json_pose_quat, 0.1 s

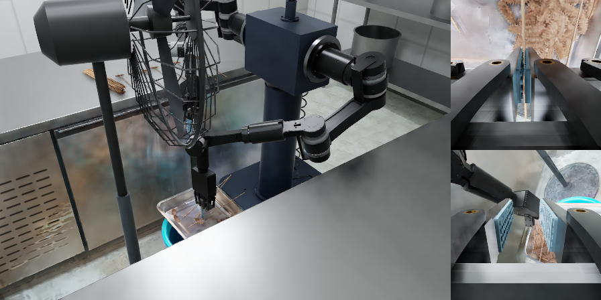R 417 -30 741, 40 68 -61, 31 -73 -61, 28. L 463 128 451, 3 7 -100, -15 99 7, 1. Camera 1024 1099 1522, -46 -69 -56, -83 56 0
{"right": {"position": [0.417, -0.030, 0.741], "rotation": [0.363, -0.895, -0.069, -0.252], "gripper": 0.028}, "left": {"position": [0.463, 0.128, 0.451], "rotation": [0.016, -0.073, 0.997, 0.036], "gripper": 0.001}}

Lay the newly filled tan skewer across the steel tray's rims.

{"right": {"rotation": [0.362, -0.895, -0.070, -0.252], "gripper": 0.029}, "left": {"position": [0.463, 0.133, 0.438], "rotation": [0.021, -0.056, 0.997, 0.045], "gripper": 0.000}}
